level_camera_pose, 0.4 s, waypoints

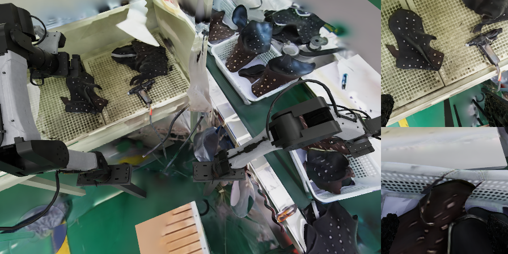R 631 730 286, 59 78 20, 30 2 -95, 94. L -398 512 433, -2 90 44, 100 0 5, 94. Camera 880, 0 91 42, 100 0 0
R658682321559578520530502405094 L401628358498590544600500505094

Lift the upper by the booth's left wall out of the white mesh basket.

R667692321549586516523505403094
